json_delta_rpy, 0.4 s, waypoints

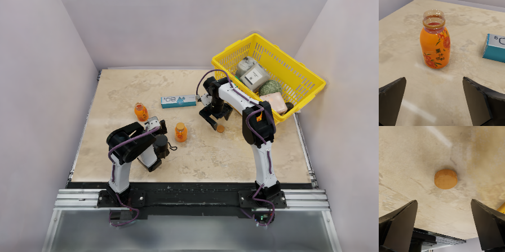R 361 -142 62, -3 -1 -100, 68 -73 -1, 78. L 334 214 75, 88 47 -5, 47 -88 -2, 85. Camera -160 13 972, 48 0 -88, 0 -100 0

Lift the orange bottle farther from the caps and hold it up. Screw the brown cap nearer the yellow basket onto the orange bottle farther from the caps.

{"right": {"position": {"x": 1.1, "y": -4.5, "z": -29.6}, "rotation": {"roll": 0.2, "pitch": -0.2, "yaw": -0.3}, "grip": 0.90}, "left": {"position": {"x": 61.8, "y": 29.6, "z": -8.1}, "rotation": {"roll": -0.6, "pitch": -0.1, "yaw": 0.8}, "grip": 1.00}}
